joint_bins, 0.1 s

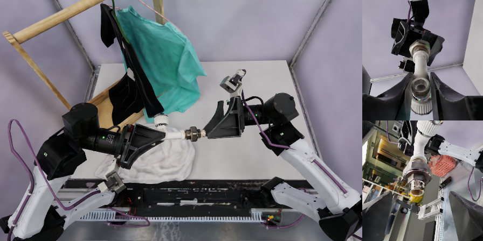R joints 32 56 56 18 -65 76, 101 -40 440, -15 98 13, 48 19 -86, 79. L joints -39 46 79 -53 58 110, 71 86 459, -15 -97 -17, 8 16 -98, 23. Camera -164 7 970, 49 4 -87, 1 -100 -4

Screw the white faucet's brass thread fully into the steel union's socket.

129 125 134 113 129 85 238 128 128 129 127 128 129 31
